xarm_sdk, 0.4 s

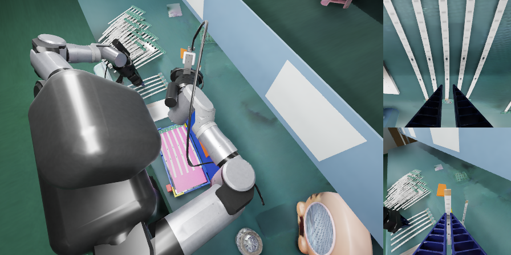R 390 318 351, 43 83 -35, 86 -50 -12, 9. L 214 577 46, 26 0 -97, -2 100 0, 19. Camera 142 -192 969, 19 37 -91, 89 -46 0
right.set_servo_cartesian([390.3, 318.4, 350.5, -160.5, -68.0, 41.7])
right.set_gripper_position(70)
left.set_servo_cartesian([213.9, 577.0, 46.1, -179.9, 15.0, -178.8])
left.set_gripper_position(159)

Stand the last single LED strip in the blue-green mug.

right.set_servo_cartesian([400.9, 337.9, 351.3, -169.7, -70.4, 52.1])
right.set_gripper_position(0)
left.set_servo_cartesian([213.9, 576.9, 46.0, -179.9, 15.0, -178.8])
left.set_gripper_position(161)
